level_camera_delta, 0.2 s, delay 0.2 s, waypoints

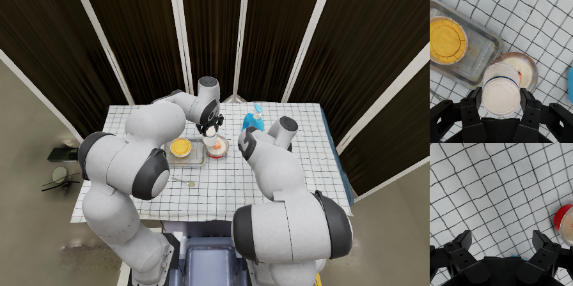R 205 951 484, -14 99 8, -88 -16 45, 85. L -27 917 623, 0 100 0, 89 0 46, 52. Camera 1114, 0 85 52, 100 0 0

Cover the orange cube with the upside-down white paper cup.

R499500500500500500501 L522508503500497499460
